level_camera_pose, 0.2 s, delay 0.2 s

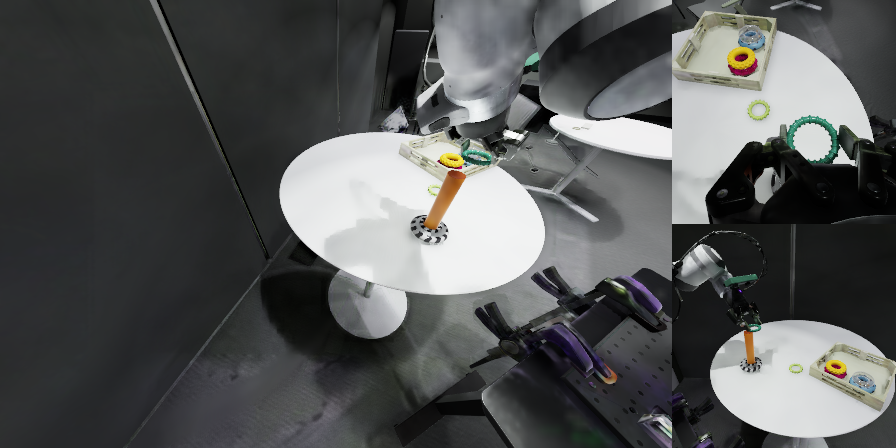R 314 204 409, 58 72 39, 59 -3 -81, 62. Camera 437, 1 72 69, 100 -1 0
R579551352558572539559497419062

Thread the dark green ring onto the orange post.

R572551350559570539556500417023
